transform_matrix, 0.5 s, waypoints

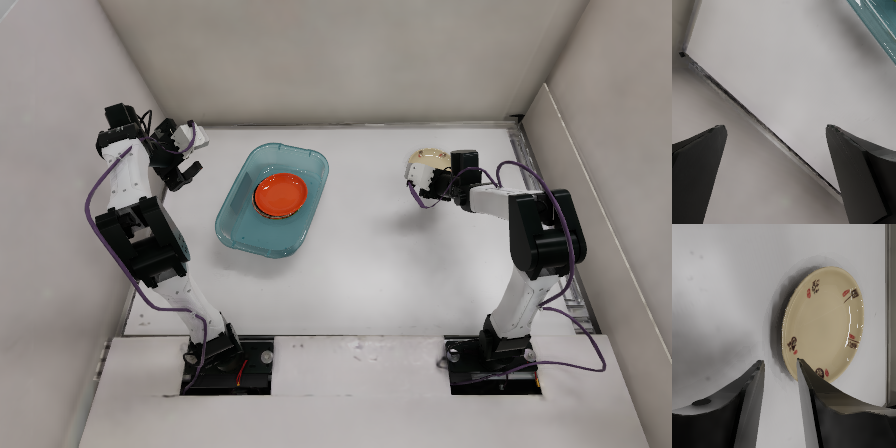R 464 -225 57, 63 39 -67, 77 -22 60, 29. L 442 451 184, 59 -28 -76, -75 -54 -39, 85. Camera -167 45 906, 51 1 -86, 0 -100 -1
right matrix: -0.090 0.774 0.627 0.464 0.893 -0.217 0.395 -0.225 0.441 0.596 -0.671 0.057; gripper: 0.029
left matrix: 0.297 -0.749 0.592 0.442 -0.798 -0.535 -0.277 0.451 0.525 -0.390 -0.756 0.184; gripper: 0.085

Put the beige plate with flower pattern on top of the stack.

right matrix: -0.127 0.779 0.614 0.490 0.881 -0.196 0.430 -0.226 0.455 0.596 -0.661 0.024; gripper: 0.028
left matrix: 0.298 -0.749 0.592 0.442 -0.798 -0.536 -0.276 0.451 0.523 -0.390 -0.757 0.184; gripper: 0.086
